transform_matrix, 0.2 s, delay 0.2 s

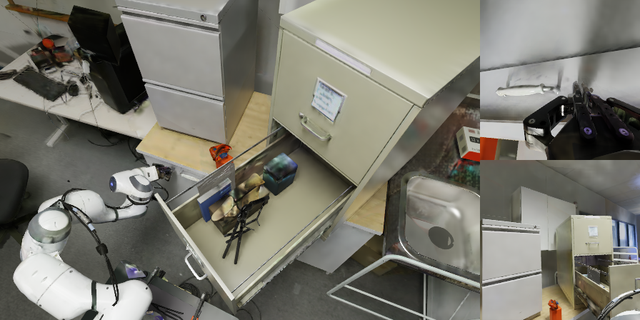R 654 314 -81, 77 -19 -61, 25 97 1, 0. Camera 98 -350 1105, 52 25 -81, 43 -90 -1
matrix: -0.584 0.249 0.773 0.654 0.162 0.968 -0.189 0.314 -0.796 0.015 -0.605 -0.081; gripper: 0.000

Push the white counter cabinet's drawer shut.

matrix: -0.588 0.202 0.783 0.673 0.125 0.979 -0.159 0.325 -0.799 0.004 -0.601 -0.086
